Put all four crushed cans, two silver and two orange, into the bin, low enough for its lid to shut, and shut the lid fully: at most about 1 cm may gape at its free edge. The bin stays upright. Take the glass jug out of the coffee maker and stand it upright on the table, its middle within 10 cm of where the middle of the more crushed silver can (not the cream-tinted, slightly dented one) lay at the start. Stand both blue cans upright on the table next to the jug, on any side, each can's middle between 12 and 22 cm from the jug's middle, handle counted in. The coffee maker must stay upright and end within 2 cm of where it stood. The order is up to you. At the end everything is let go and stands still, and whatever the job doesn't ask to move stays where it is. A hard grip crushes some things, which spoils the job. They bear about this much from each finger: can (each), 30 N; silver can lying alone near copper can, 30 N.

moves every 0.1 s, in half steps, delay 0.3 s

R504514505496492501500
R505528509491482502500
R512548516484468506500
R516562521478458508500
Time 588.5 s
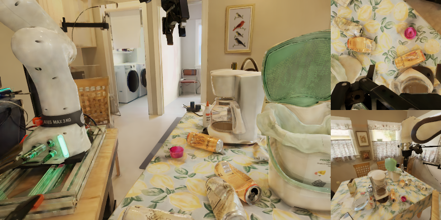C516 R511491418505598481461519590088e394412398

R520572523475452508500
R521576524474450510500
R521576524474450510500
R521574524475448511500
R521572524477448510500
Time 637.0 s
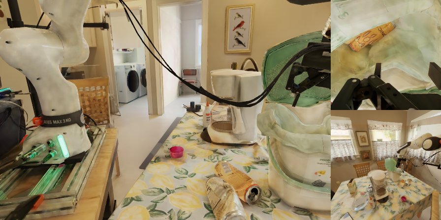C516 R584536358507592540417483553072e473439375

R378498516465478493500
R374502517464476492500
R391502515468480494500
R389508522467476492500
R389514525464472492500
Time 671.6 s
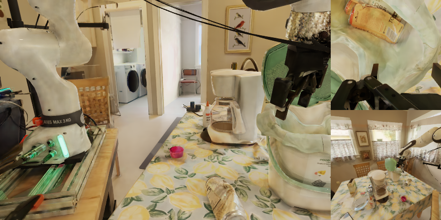C516 R572538357507596526411518459079e461428373

R384520501474528507500
R385528505474528507500
R388534505474528504500
R399546506476528503500
R408556504477528501500
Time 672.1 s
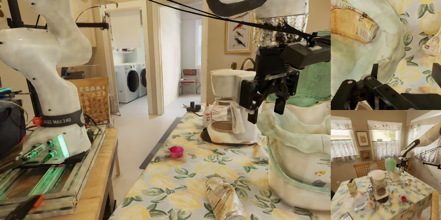C516 R556542356504599514406509467079e453421379

R416562504480528502500
R427566505482526500500
R439562503483524499500
R452556502487522498500
R463548503489520496500
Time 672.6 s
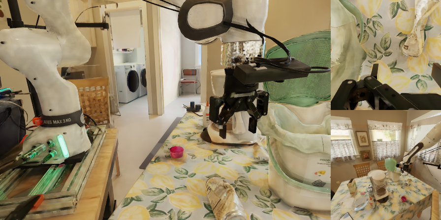C516 R541554358501600501402501479079e450419383

R474536501492516497500
R480532499493514495500
R485526498495514497500
R485524498496512495500
R486522499496512495500
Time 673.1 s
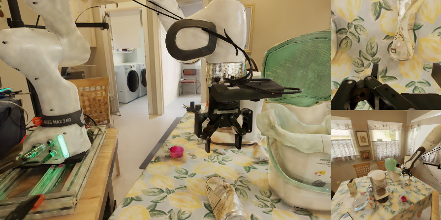C516 R535563359499600495401499486079e451419383

R487520501496512495500
R487520501496510495500
R489518499496510495500
R489516499496510495500
R492510499496510495500
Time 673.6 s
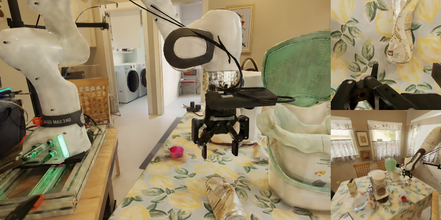C516 R533568359499600493401498489079e453421383

R493504498498508494500
R494502500499508496500
R495500497499508496500
R493500498499508496500
R494500500499506496500
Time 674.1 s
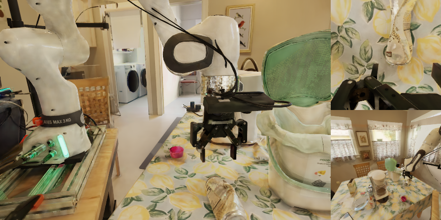C516 R533570359499600492401498490079e455421383

R494498500
R496496501
R497494500
R499492498
R499492498
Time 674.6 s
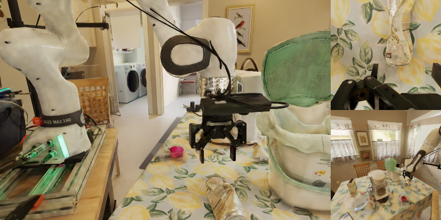C516 R532570359500600492400500494079e455421383

R499492498
R497496500
hold
hold
hold
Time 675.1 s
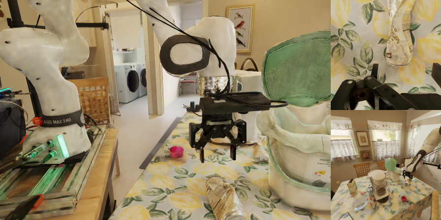C516 R532570359501600491400500494079e454421383

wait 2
R500524497
R500550497
R502578496500502500500
R506594498
R509594498503504500500
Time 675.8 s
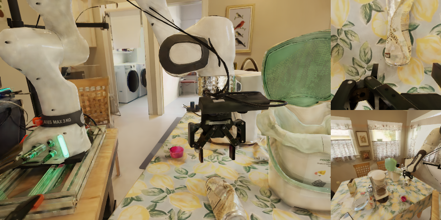C516 R531570359500600491400500493079e455422383

R513586497
R519572494
R523560493
R522552494
R520542496
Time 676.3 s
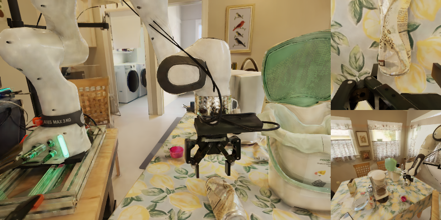C516 R529583359500600491400499495079e462427380

R520540496
R519538497
R519538497
R517538495
R517536495
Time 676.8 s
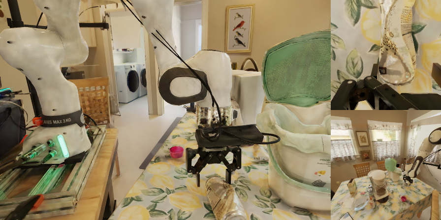C516 R530588358500600491400499495079e466430379

R517530495
R516526497
R516522497
R516520497
R516518497
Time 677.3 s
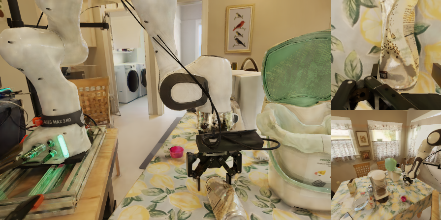C516 R530591358499600491400499495079e468432378

R514518498
R511518498
R509514498
R504508499
R503502500
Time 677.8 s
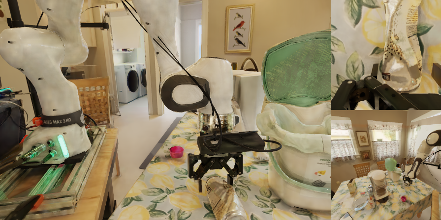C516 R531592358500600491400500495079e469433378

hold
R500496500
R498496501
R497496500
R497496500
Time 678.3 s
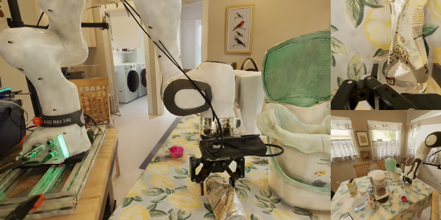C516 R532594358500600492400500495079e471435378

R497496500
R497496500
R497496500
R497496500
R497496500
R498496501
R498496501
R498496501
R498496501
R496496501
R496498501
R496498501
R496500501
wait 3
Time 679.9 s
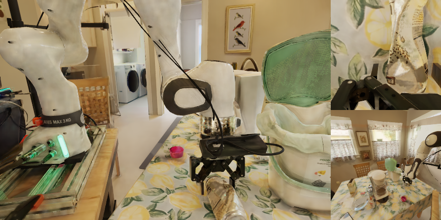C516 R532593358500600491400500495079e471435378

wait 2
R500500500500500500476
R500500500500500500476
R500500500500500500478
R500500500500500500488
hold
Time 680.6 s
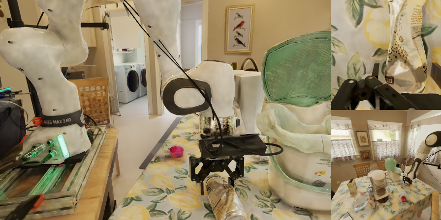C516 R532593358500600492400500495067e471435378

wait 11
R500478500
R500456500
R506426500500508500500
R507402502503514500500
R515394502506528498500
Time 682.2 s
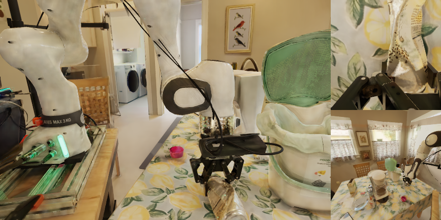C516 R532592357501600491400500495056e469433378

R518394503507538496500
R521402500510546496500
R524410500513550497500
R518440503511536498500
R515468502507522499500
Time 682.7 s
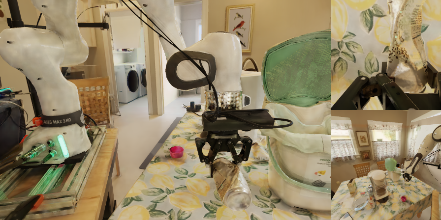C516 R536574357501600492401502512056e461425381

R508490503506512500500
R507502505504508502500
R507504505504506502500
R507504505504504502500
R508502503
